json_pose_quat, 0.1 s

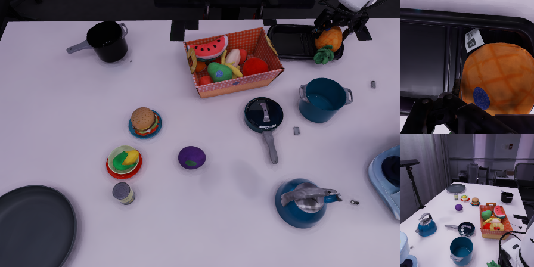R 375 299 45, -5 -11 -99, -2 99 -11, 88. Camera 1074 -137 721, -45 0 -89, 1 100 0
{"arm": {"position": [0.375, 0.299, 0.045], "rotation": [0.025, 0.007, -0.998, 0.056], "gripper": 0.088}}

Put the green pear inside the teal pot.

{"arm": {"position": [0.374, 0.300, 0.052]}}
